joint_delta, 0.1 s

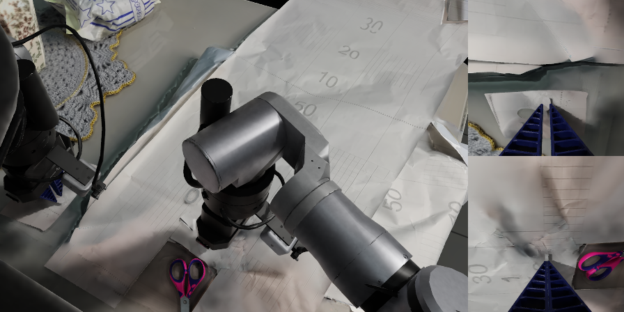R joints -61 -36 56 -99 -63 88 74, 343 -50 15, 1 5 -100, -100 8 0, 3. L joints -63 75 -78 -125 69 69 107, 272 236 13, 0 -3 -100, -100 -3 0, 11. Camera 64 -226 711, 50 28 -82, 49 -87 0

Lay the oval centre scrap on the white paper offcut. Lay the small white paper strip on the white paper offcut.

R500500500500500500500497 L500500500500500500500499
